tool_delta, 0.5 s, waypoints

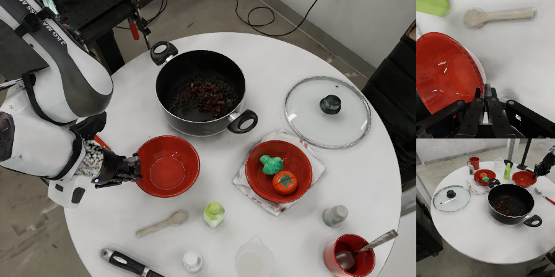R -173 695 257, 39 91 15, -85 41 -33, 3. Camera 774, -1 89 46, 100 1 0

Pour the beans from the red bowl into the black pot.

R514508525507502503497
